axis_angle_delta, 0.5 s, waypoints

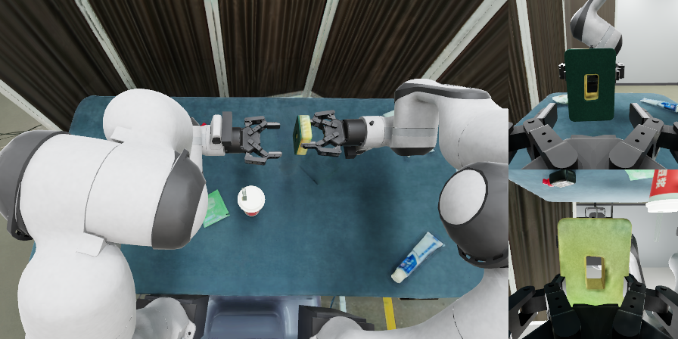R 530 -94 214, -13 99 -1, -99 -13 0, 57. L 520 -24 183, 12 -99 -1, -99 -12 0, 85. Camera 136 12 877, 38 3 -92, 10 -99 1

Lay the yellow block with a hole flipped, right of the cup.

right position: -0.1 0.0 0.2; rotation: 0.55 0.44 -0.71 0.6; gripper: 4.5
left position: 0.9 -5.7 0.4; rotation: -0.64 0.65 -0.41 0.7; gripper: 8.5
